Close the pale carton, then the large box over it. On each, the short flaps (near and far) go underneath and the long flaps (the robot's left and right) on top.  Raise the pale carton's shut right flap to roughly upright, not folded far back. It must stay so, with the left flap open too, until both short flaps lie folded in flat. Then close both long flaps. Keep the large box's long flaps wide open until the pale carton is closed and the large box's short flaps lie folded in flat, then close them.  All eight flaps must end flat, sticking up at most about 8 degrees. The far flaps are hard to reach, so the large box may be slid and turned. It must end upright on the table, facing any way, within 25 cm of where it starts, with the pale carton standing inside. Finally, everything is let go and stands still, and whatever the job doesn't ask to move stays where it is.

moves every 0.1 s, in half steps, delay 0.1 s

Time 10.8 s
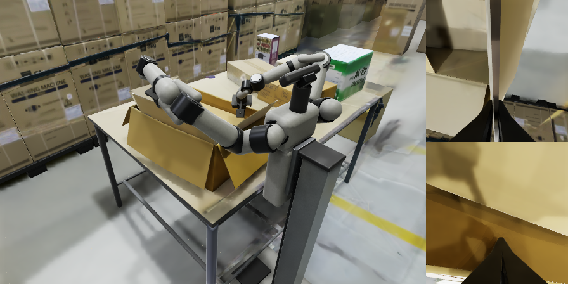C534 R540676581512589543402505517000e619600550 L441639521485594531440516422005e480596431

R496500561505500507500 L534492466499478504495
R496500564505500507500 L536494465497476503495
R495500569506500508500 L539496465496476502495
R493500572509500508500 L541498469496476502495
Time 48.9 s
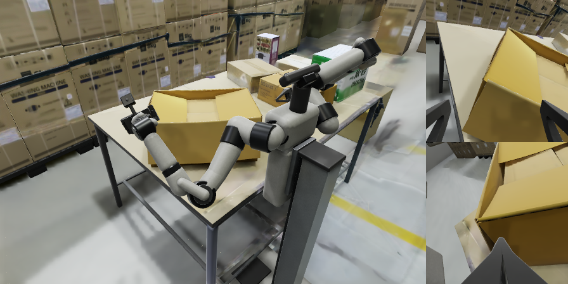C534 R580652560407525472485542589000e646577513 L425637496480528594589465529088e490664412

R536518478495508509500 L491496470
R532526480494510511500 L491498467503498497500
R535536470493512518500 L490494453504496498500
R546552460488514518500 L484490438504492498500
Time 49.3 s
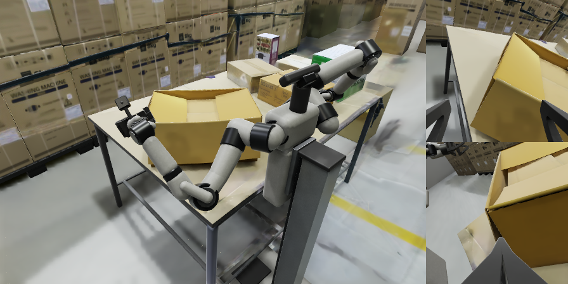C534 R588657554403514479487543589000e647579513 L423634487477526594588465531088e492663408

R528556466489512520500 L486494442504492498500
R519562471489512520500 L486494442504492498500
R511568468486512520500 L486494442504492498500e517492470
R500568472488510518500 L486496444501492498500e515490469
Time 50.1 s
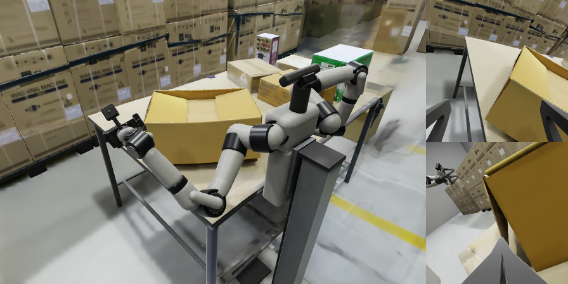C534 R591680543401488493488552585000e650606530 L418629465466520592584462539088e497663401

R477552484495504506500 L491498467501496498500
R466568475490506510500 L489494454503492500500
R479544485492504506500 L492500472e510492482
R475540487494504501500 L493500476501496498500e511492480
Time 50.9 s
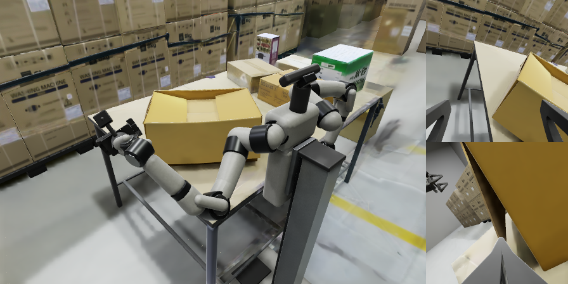C534 R579697536402481500489556582000e649628536 L416627453461517590581460543088e500662397

R478520489500502497500 L494498482
R479516491 L494498482502496501500
R484514492500502497500 L494502482
R488512495 L496502486e507494488
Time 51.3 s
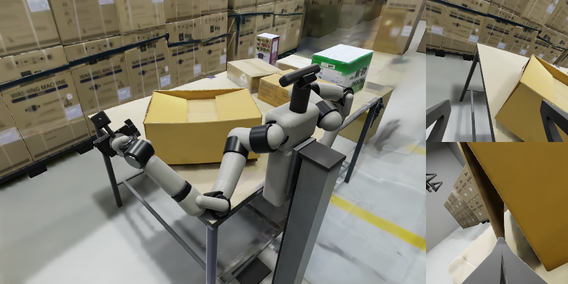C534 R574700535402482501491556582000e647633537 L415626450459516590581461544088e500661396

R489510494e507512495 L495502488e509494486
R490510497e507512495 L496500492501498498500
R494514492495502496500 L499498494
R494516485494502495500 L498496490
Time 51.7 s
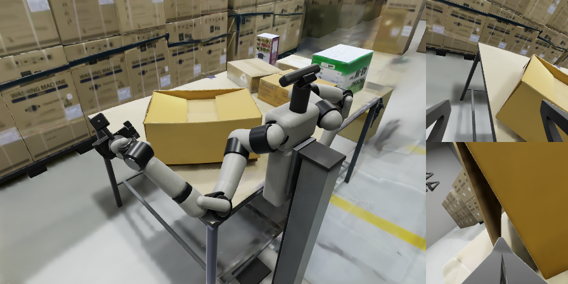C534 R571701535402482502491554584000e647636537 L414626448458516589580460545088e501660395

R495510491 L496498492
R499506494 L497502495
R503504497
R503504497
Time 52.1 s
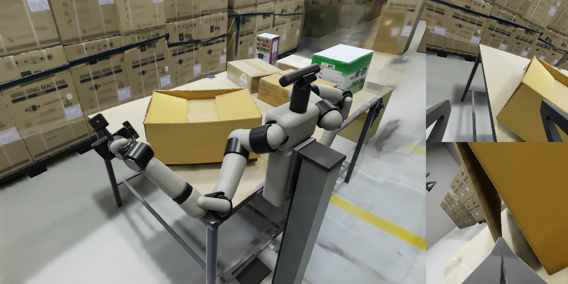C534 R570702534402483503493556583000e647637537 L414626447457516589580460545088e501660395

R503504497
R504506498
R503504500
R503504500
R503504500
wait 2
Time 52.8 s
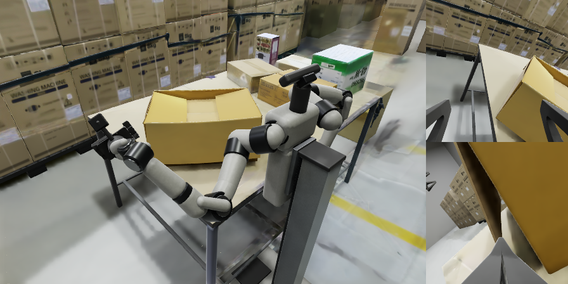C534 R570702533402483503493556583000e647637537 L414626447458516589580460545088e501660395

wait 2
R472508503498506496500
R442516504496514492500
R423508499498512496500
R425502503501510498500
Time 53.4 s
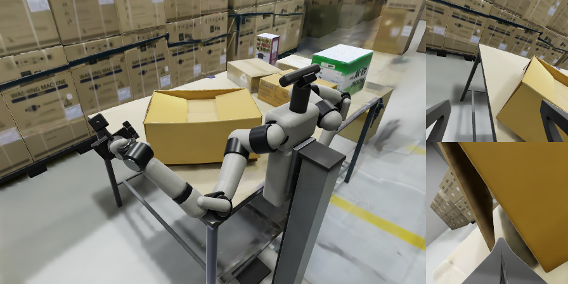C534 R564705534401488510501558581000e645640537 L414626447458516589580460545088e501660395

R435502503503506497500
R440500497503504497500
R446496489503498497500e489516504
R452496483503494497500e493512502
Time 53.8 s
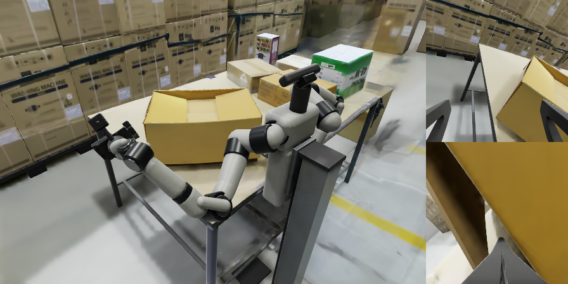C534 R552707533401492514507558581000e640645539 L414626447458516589580460545088e501660395

R464490475503492497500
R474490463504488495500
R478472458507484501500
R483464458509482502500
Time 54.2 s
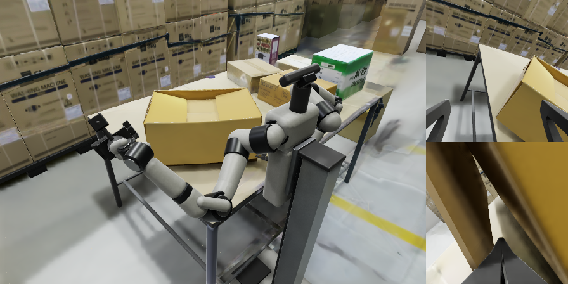C534 R547707528400496508504555583000e639645540 L414626447458516589580460545088e501660395

R491452448510482503500
R496442448513482503500
R498424446516480506500
R498414449521480507500
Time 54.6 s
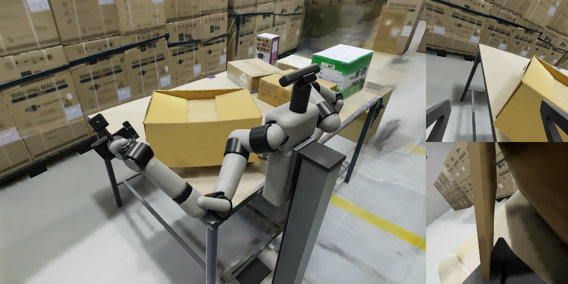C534 R546699517400495494493550586000e640640541 L414626447458516589580460545088e501660395

R497398456525482510500e526438493
R498388462528484516500e529432487
R500382484530492520500
R501382496533496520500
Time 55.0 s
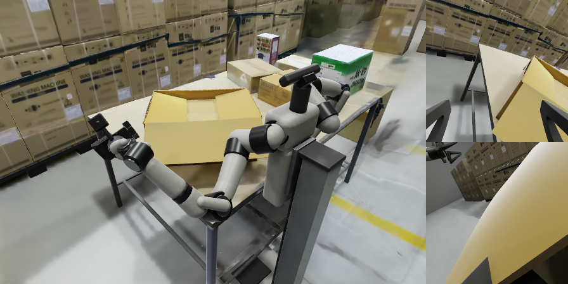C534 R546680507402490481479533592000e644628539 L414626447458516589580460545088e501660395

R498380522536508519500
R495384535534516518500
R496400543537518512500
R494408545538518508500
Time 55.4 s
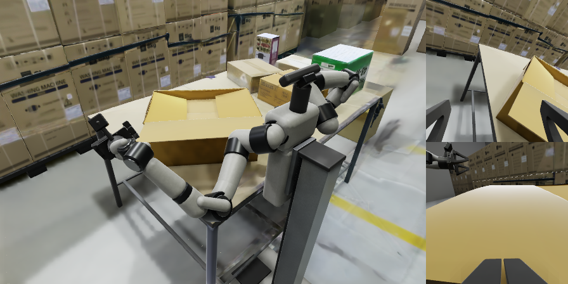C534 R546659511403484483481509598000e648613534 L414626447458516589580460545088e501660395

R495422547540514505500
R495428547542510506500
R494434552545508506500
R493434556542510506500
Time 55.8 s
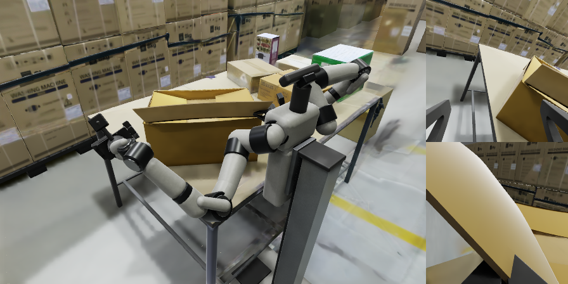C534 R545646520402485488490483598000e651600526 L414626447458516589580460545088e501660395

R492442560538510501500
R492450563532512495500
R493462549524510493500
R494470552517508488500
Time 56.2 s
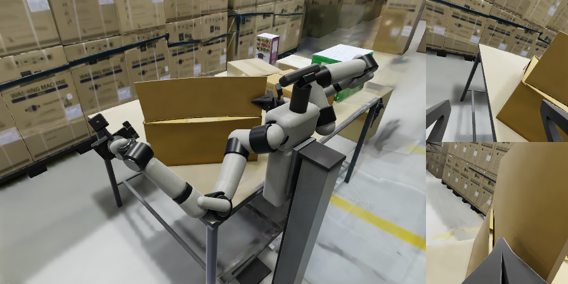C534 R544637533401490493497460592000e653593519 L414626447458516589580460545088e501660395

R493478559514506480500
R494478560514506480500e513492469
R494492560508508478500e511498478
R491500565503508474500
